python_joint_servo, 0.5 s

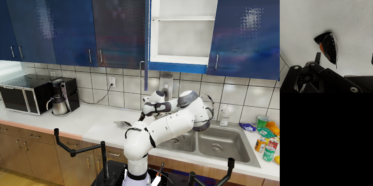R joints 96 -60 -98 -140 -60 151 -54, 526 134 358, 26 51 -82, -96 3 -29, 87. Camera -700 -216 1102, 89 26 -37, 28 -96 0
arm.servo_j([1.683, -1.043, -1.715, -2.450, -1.056, 2.643, -0.945])
arm.gripper.move(0.087)

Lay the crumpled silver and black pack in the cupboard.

arm.servo_j([2.032, -1.089, -2.035, -2.345, -1.440, 3.038, -0.851])
